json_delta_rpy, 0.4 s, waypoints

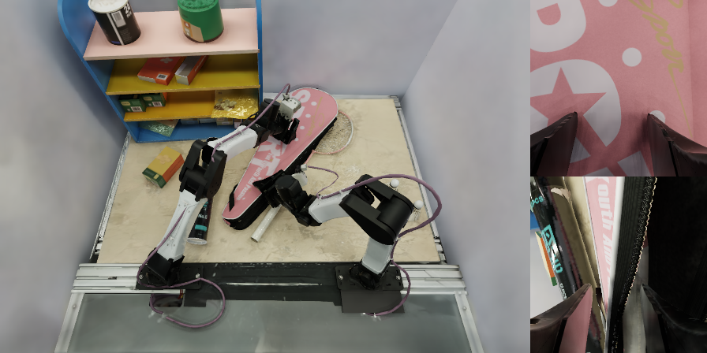R 293 31 50, 72 47 -51, -30 -45 -84, 41. L 538 -74 52, 58 -61 -54, -69 -72 7, 60. Camera -166 10 954, 49 0 -87, 1 -100 0

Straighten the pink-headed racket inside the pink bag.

{"right": {"position": {"x": -3.3, "y": 10.2, "z": -1.7}, "rotation": {"roll": -0.1, "pitch": -0.5, "yaw": 1.5}, "grip": 0.49}, "left": {"position": {"x": -7.3, "y": 7.4, "z": -7.6}, "rotation": {"roll": 1.9, "pitch": 2.2, "yaw": 0.1}}}
